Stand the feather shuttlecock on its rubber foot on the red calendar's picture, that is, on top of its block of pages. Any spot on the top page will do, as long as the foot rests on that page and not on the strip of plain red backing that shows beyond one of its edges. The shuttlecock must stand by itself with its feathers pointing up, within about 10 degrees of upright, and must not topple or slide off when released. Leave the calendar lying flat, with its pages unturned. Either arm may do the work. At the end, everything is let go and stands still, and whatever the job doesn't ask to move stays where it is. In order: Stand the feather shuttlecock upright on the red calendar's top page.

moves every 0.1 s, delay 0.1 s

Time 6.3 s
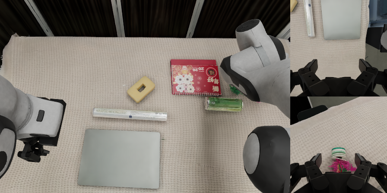C569 R626702331553577465447499415069e570589254 L438641277497600499491499400085e432557159

R506521496503498502493
R505517497503498502493
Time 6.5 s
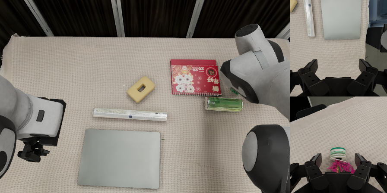C569 R628705330554577465447498415067e570590255 L438641277497600499491499400085e432557159

R504515498503499502495
R503514498503499502500
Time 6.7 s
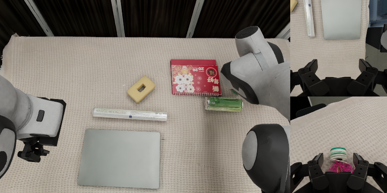C569 R628707330554577465447498415062e570591255 L438641277497600499491499400085e432557159

R503514498503499502500
R503514498503499502500
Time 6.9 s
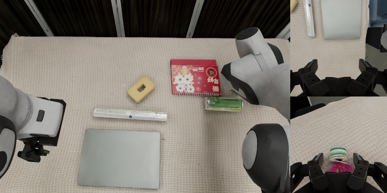C569 R629708330554577465447498415062e571592255 L438641277497600499491499400085e432557159

R503512499503499501494
R502510499503499501494
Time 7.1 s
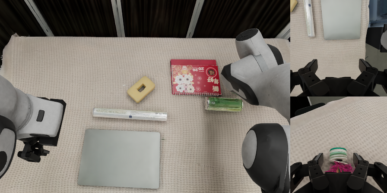C569 R629709330553577465447498415062e571592256 L438641277497600499491499400085e432557159

R501507500503499502460
R500504501503498502460
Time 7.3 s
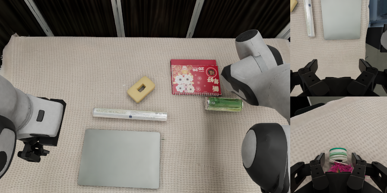C569 R629710329554577465447498415056e571592256 L438641277497600499491499400085e432557159

R500504501503498502460
R500504501503499502460
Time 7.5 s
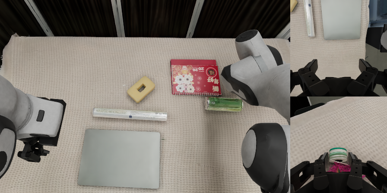C569 R629710329554577465447499415038e571593256 L438641277497600499491499400085e432557159

R500504500503499502467
R499504500503499502472
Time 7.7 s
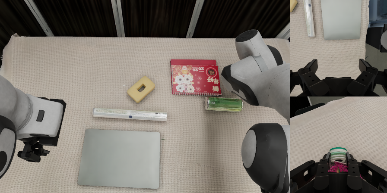C569 R629710329554577466447499415029e571592256 L438641277497600499491499400085e432557159

R499504499503499502472
R499504499502499502472
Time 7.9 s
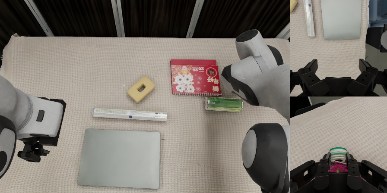C569 R630710330554577466448499415029e571592256 L438641277497600499491499400085e432557159

R498504498
R498504498
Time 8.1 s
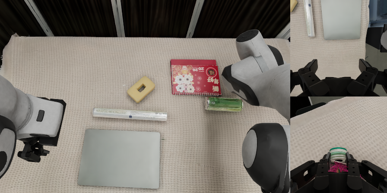C569 R630710330554577466448499415029e571592256 L438641277497600499491499400085e432557159

R498504498
R498504498
